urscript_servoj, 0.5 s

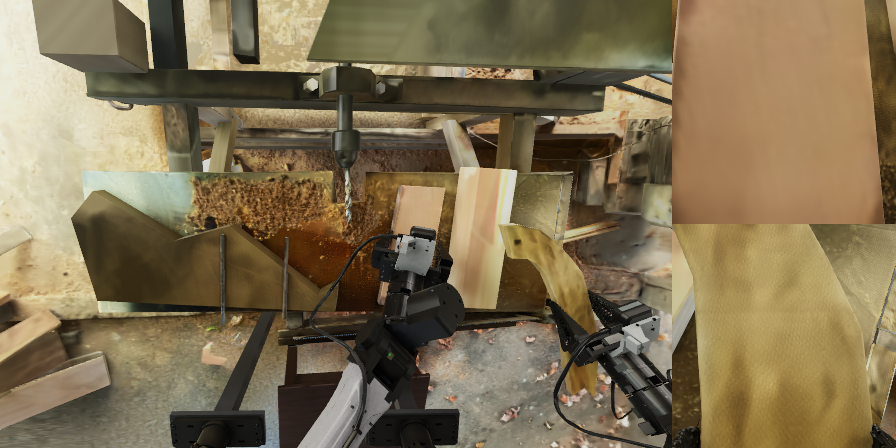R joints -49 111 84 -49 -37 -63, 349 -462 123, 59 25 -77, 34 -94 -4, 61. L joints -47 139 108 -21 -12 -40, 442 -200 40, 56 -30 -77, -15 -95 27, 93. Camera 579 -41 637, -17 -1 -99, 0 -100 1
servoj([-0.8542, 1.9307, 1.4743, -0.8616, -0.6514, -1.1062]) # right
rq_move(90) # right
servoj([-0.8169, 2.4269, 1.8810, -0.3580, -0.2036, -0.6906]) # left
rq_move(4) # left

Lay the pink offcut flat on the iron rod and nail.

rq_move(136) # right
servoj([-0.8234, 2.4525, 1.9152, -0.3857, -0.2125, -0.7051]) # left
rq_move(0) # left
